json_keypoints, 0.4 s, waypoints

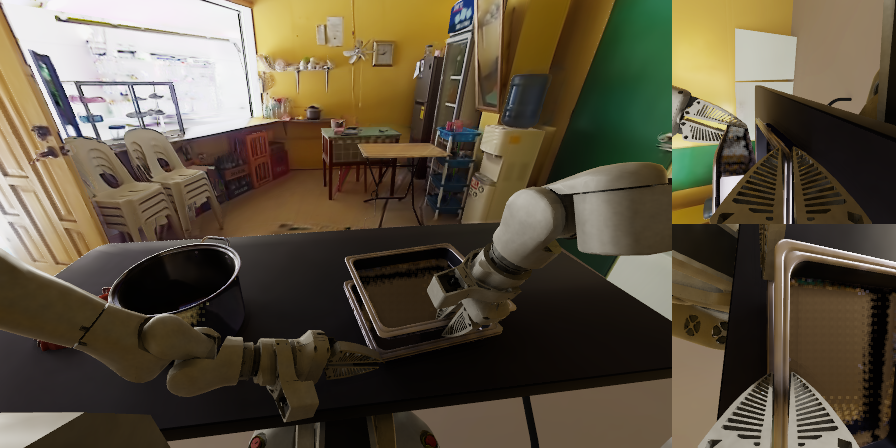R 166 -211 116, 34 9 -94, 91 22 35, 20. L 127 -56 59, 25 -91 -34, -8 33 -94, 11. Base. Camera -245 25 570, 89 -1 -46, -1 -100 0
{"right": {"points": [125.3, -221.1, 228.1, 148.0, -215.0, 108.8, 184.1, -206.5, 122.7]}, "left": {"points": [97.5, 53.1, 100.2, 125.6, -50.7, 44.9, 128.2, -60.9, 74.0]}, "base": [0.0, 0.0, 0.000]}

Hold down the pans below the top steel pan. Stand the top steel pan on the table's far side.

{"right": {"points": [128.8, -221.1, 230.3, 161.7, -212.9, 114.8, 179.9, -208.5, 122.0]}, "left": {"points": [97.4, 53.1, 100.2, 126.0, -52.5, 49.9, 127.7, -59.1, 68.7]}, "base": [-0.2, 0.1, 0.000]}
